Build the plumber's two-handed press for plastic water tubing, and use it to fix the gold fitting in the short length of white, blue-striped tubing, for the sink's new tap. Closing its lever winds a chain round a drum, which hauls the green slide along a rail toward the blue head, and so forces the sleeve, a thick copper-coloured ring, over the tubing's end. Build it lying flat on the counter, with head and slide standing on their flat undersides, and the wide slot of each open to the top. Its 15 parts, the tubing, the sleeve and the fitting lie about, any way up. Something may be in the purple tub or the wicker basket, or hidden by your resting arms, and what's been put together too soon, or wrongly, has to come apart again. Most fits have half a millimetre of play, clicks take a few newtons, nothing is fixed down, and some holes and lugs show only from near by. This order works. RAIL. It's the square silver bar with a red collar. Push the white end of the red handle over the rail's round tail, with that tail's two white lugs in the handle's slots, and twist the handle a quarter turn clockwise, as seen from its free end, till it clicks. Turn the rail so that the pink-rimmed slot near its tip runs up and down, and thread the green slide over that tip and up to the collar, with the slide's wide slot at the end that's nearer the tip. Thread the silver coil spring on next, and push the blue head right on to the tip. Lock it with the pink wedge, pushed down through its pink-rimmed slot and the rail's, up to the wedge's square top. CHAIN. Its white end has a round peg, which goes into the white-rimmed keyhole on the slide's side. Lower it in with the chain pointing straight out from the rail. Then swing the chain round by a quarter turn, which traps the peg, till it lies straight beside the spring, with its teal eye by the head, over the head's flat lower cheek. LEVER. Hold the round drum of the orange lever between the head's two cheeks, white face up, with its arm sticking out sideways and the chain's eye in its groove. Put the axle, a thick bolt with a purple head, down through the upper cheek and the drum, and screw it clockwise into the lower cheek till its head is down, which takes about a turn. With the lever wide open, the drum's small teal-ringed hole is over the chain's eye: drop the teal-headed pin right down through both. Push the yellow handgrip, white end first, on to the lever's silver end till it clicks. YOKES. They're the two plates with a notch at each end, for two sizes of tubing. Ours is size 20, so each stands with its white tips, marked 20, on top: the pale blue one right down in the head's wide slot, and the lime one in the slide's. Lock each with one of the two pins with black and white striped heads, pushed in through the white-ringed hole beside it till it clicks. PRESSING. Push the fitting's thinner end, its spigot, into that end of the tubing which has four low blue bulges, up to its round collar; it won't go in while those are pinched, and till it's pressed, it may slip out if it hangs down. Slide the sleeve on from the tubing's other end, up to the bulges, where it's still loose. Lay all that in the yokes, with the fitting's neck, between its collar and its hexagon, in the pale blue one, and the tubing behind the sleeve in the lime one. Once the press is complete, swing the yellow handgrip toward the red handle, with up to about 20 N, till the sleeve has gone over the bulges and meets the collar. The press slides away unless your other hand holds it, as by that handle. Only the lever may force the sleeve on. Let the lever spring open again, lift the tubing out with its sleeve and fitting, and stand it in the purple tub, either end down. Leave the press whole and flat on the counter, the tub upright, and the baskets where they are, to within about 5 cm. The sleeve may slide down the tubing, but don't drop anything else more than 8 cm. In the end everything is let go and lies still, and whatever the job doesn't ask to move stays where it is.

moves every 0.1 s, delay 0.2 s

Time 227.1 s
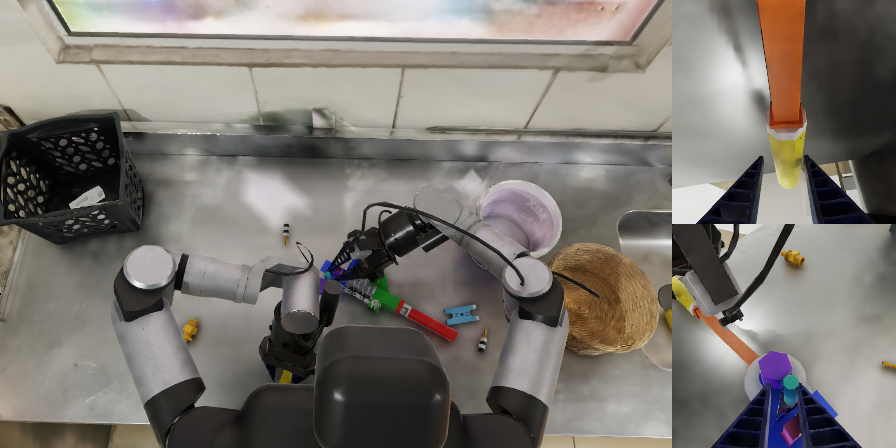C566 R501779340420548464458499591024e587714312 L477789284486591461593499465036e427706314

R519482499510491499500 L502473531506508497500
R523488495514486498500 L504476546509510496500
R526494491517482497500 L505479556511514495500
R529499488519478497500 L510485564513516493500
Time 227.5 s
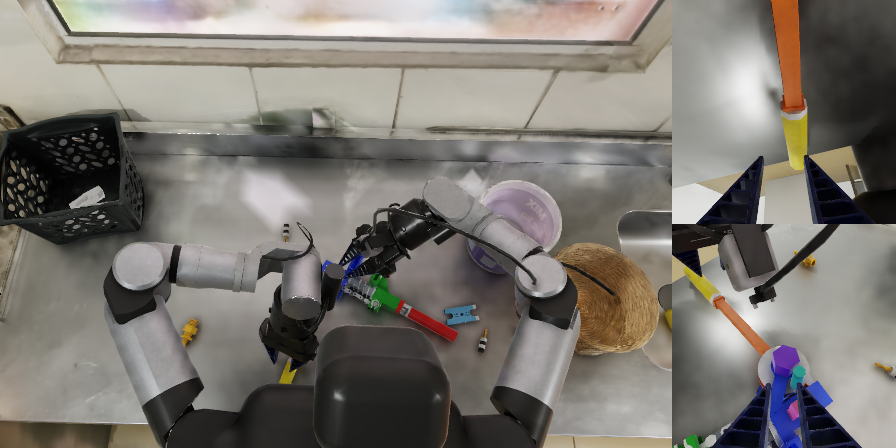C566 R509773338427555460446489583024e591708311 L478779296486594470589499453036e427700314

R532504486520476497500 L514489568513518491500
R533506486520474496500 L520493568513519489500
R534506487519473496500 L525495566513519489500
R535505488517472497500 L532498562512520487500
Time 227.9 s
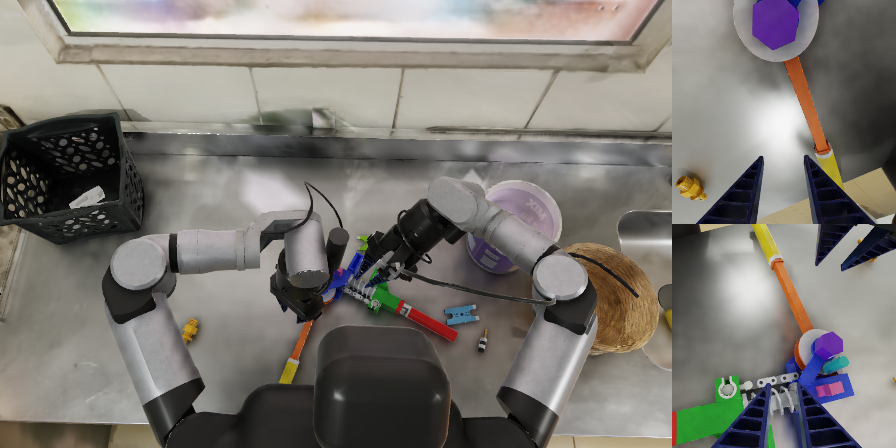C566 R522775332446571456420472554024e596702309 L484774323493599491572499431036e430696315

R536505489516472498500 L537500560511520486500
R536505491516471498500 L541503555509520485500
R537504492515471497500 L544506549508521484500
R536504493513471497500 L545509542507520483500e516528505
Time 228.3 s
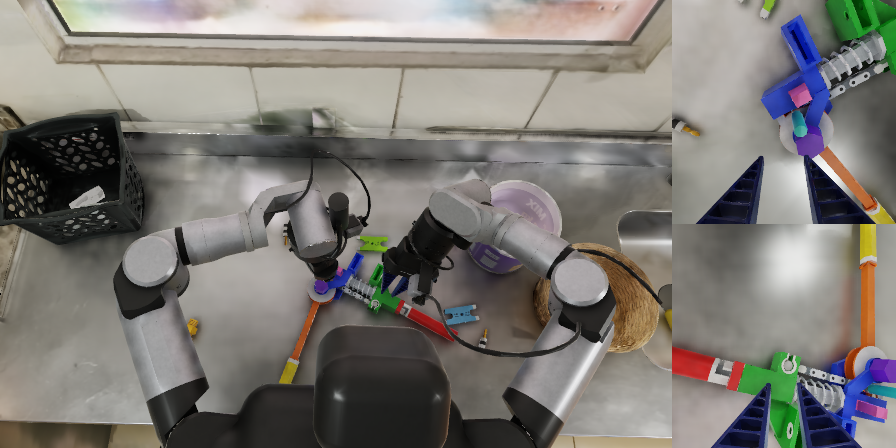C566 R535778328465583456406468514024e600697307 L497774345510599505550499413036e434699316

R536503494513470497500 L545511536506519483500e519531505
R535503495512469497500 L542514526504518484500
R534502496510469498500 L539516520503516485500
R533503497509469497500 L531516514501513488500
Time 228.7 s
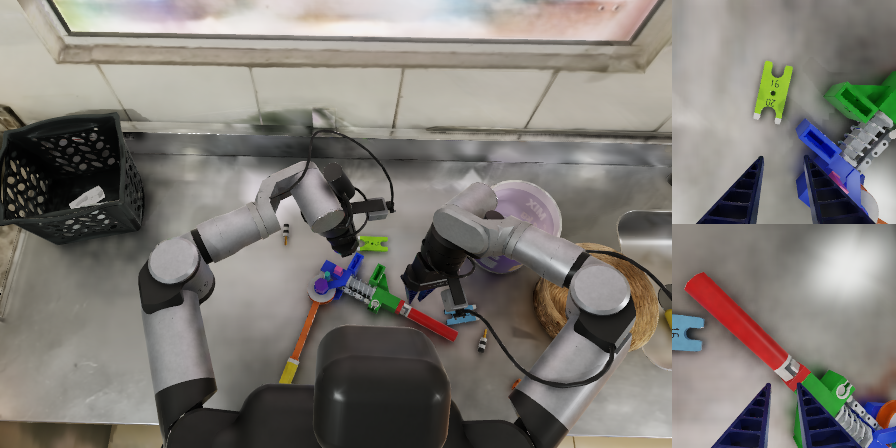C566 R552780325491593465411476460024e605693303 L518777362539592506516500401036e442709318

R533503498509469497500e509485489 L523515510500510491500
R531502498507468497500e508484490 L515511506500506494500
R531501499507468496500 L510510503500503496500
R528502499506468496500 L505505502
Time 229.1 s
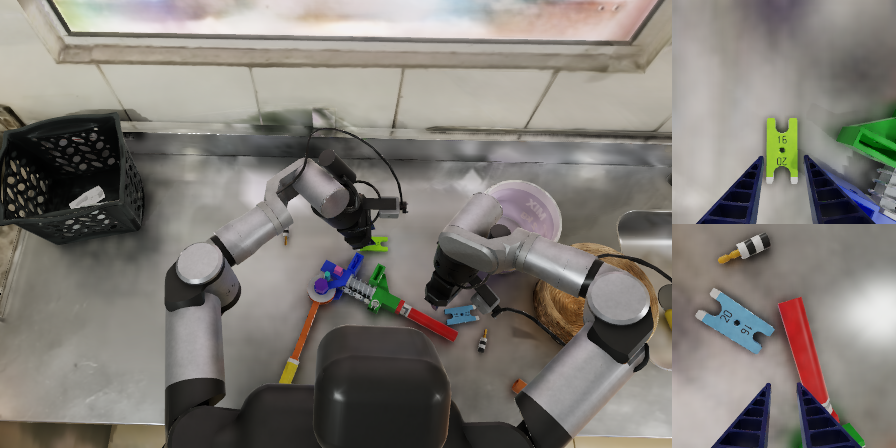C566 R566782324509597476439487422024e609689298 L529783366551586500499500400036e450716319

R526502499505468496500 L501502500
R523503500505469496500
R520503500504470496500
R515504499503475497500
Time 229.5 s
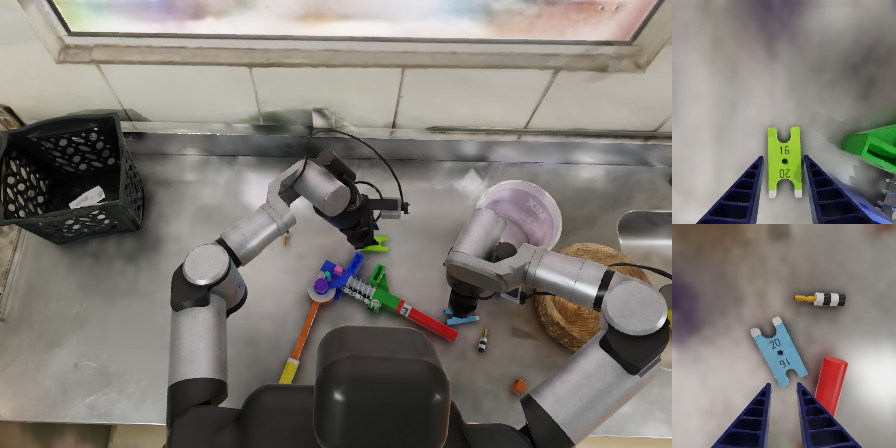C566 R578783324524597492482497402024e613686294 L530784366553585499497500400036e452718318

R512504500502480497500
R508503499501486498500
R504502499501491499500
R502501500501496500500
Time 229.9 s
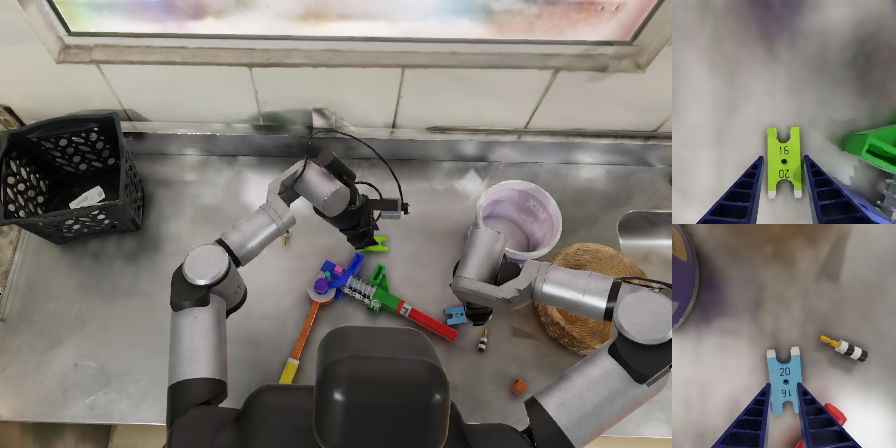C566 R583784324529596503512500401024e615686291 L530784366553585499498500400036e452718318

hold
hold
hold
hold
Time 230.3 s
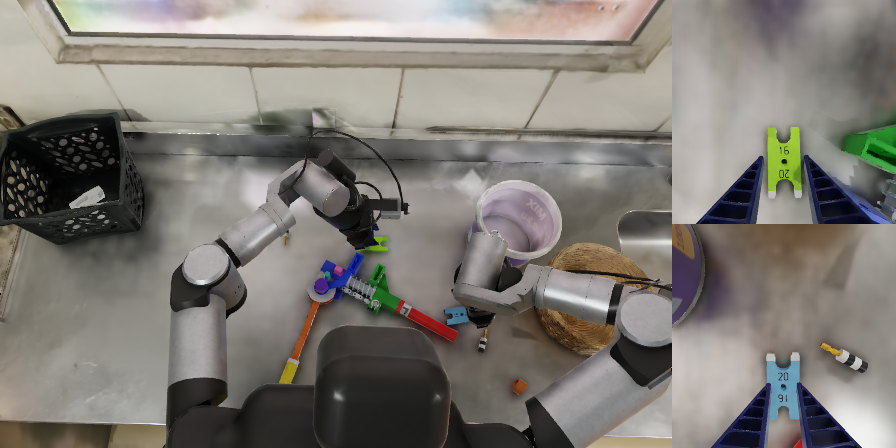C566 R583785323529596505516500401024e616686290 L530784366553585499498500400036e452718318

R501504500500500500536 L501504500500500500523
R501508500500500500536 L502508500500500500523
R502515500499500500523 L505516500500500500513
R502521501500500500505 L507522499
R503521500 L506522499
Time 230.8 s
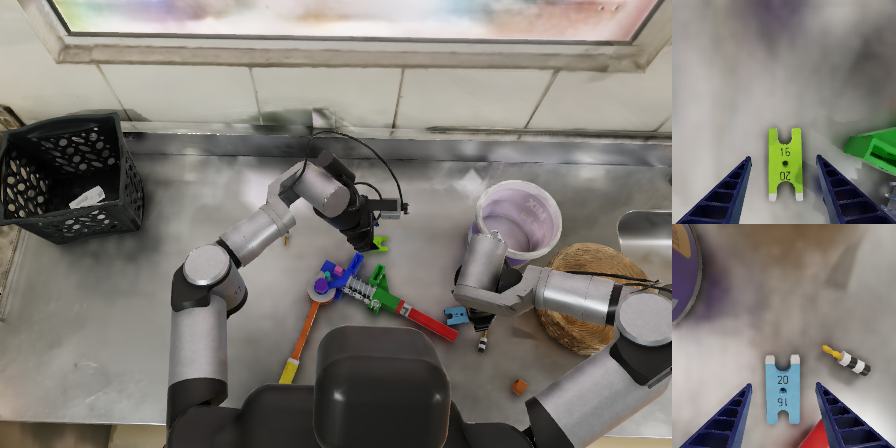C566 R584788324529596505516500401060e616687291 L531787367554584499498500400059e453719318

R502519498 L504519499
R501512500 L503513500
R501507500 L501509499
R500503501 L501504500
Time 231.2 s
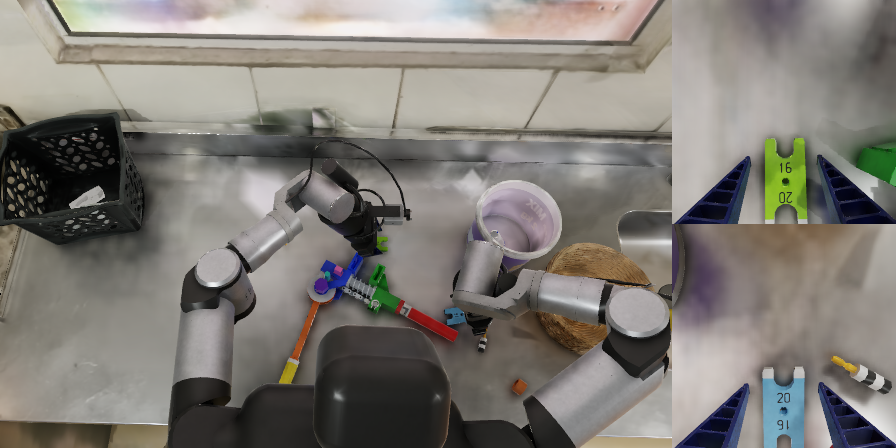C566 R585794324529596505516500401060e615690292 L533793366554584499498500400059e456722317

L500502499
hold
hold
hold
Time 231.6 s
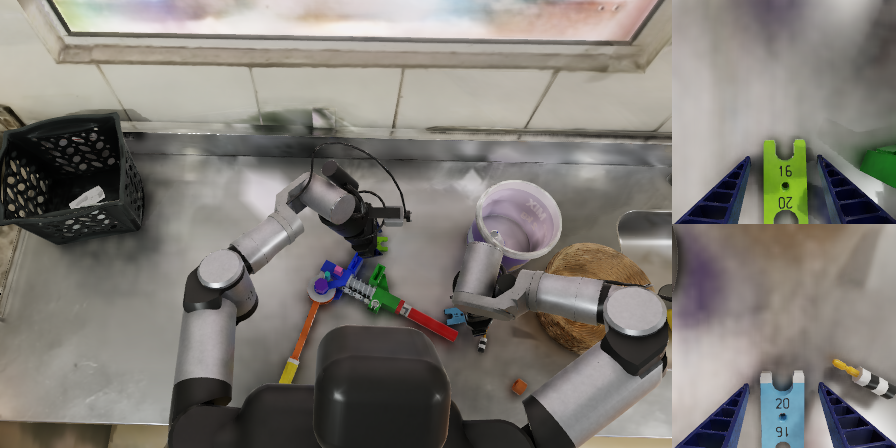C566 R585796324529596505516500401060e615691293 L533795366554584499498500400059e457723317

hold
hold
R500500500500500500460 L500500500500500500460
R500500500500500500460 L500500500500500500460
R500500500500500500460 L500500500500500500460
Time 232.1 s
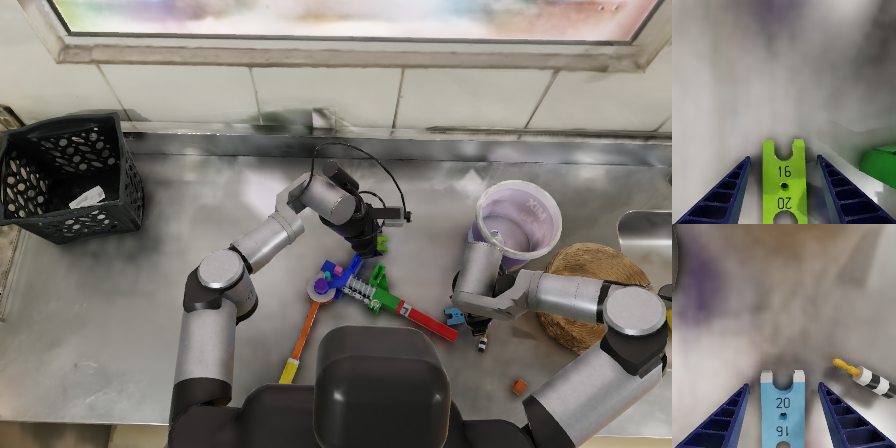C566 R585796324529596505516500401047e615691293 L533795366553585499498500400046e457723317

R500500500500500500466 L500500500500500500465
R500500500500500500466 L500500500500500500465
R500500500500500500466 L500500500500500500465
hold
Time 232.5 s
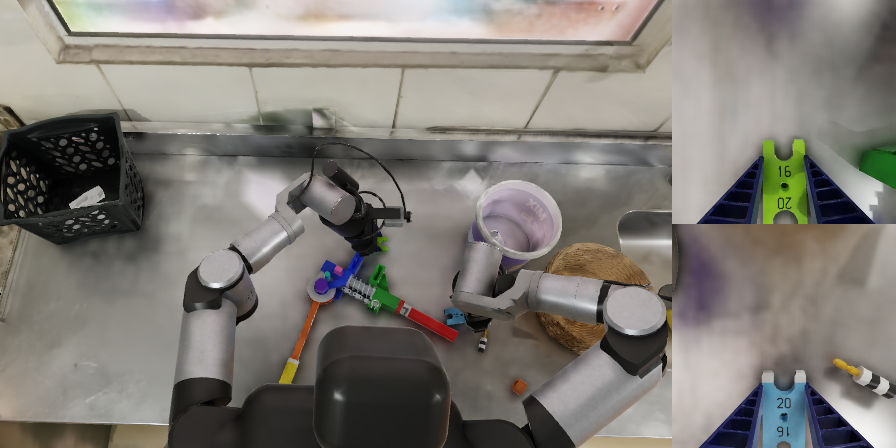C566 R585796324529596505516500401036e615691293 L533795366553585499498500400036e456723317

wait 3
R500496500 L500497500
R500493500 L500493500
R499486501500502500490 L499486502500499500490
R497481503500504501490 L497480503500498500490
R491479508501509501490 L491478509500493500490
